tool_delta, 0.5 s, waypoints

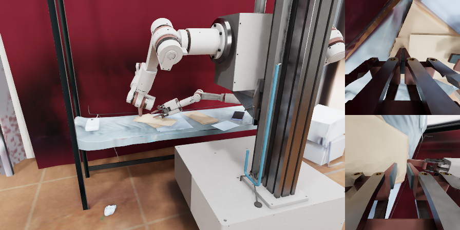R -118 478 1341, -82 45 35, -42 -89 17, 21. L -217 493 1392, 0 100 0, 93 0 -38, 0. Camera 530, 0 34 94, 100 0 0

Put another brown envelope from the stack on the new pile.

R498492504499500501502 L501497507500501499500
